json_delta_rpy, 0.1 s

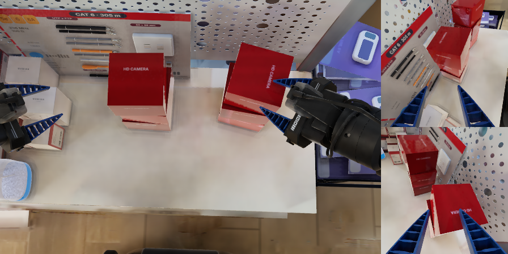R 401 -155 285, 46 65 -61, 88 -42 22, 51. L 371 258 292, 48 -66 -58, -87 -46 -19, 51. Camera 198 -8 994, 19 1 -98, 4 -100 0

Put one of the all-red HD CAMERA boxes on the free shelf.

{"right": {"position": {"x": 1.3, "y": 5.9, "z": -0.1}, "rotation": {"roll": -0.6, "pitch": 0.3, "yaw": 0.7}, "grip": 0.50}, "left": {"position": {"x": 2.8, "y": -3.4, "z": -0.3}, "rotation": {"roll": 0.3, "pitch": 0.2, "yaw": -0.7}, "grip": 0.49}}
